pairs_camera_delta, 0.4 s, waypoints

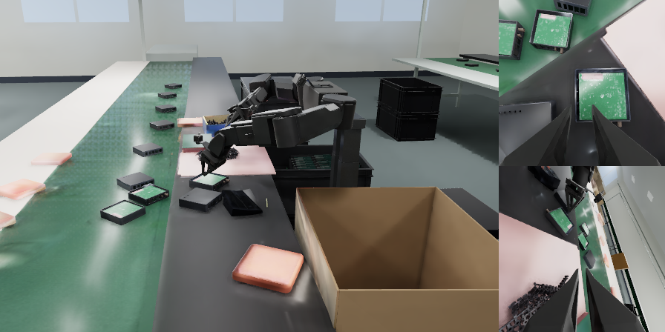R -90 -169 1886, -52 59 -61, -58 -78 -25, 11. L -155 20 1627, -43 73 54, 50 -31 81, 31. Camera 650, 0 -94 -34

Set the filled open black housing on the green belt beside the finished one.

R: rotation rx=+0.1 ry=+0.0 rz=+0.1 grip=-1 | L: position x=-13 y=+12 z=+0 rotation rx=-0.7 ry=-0.8 rz=-0.1 grip=+1
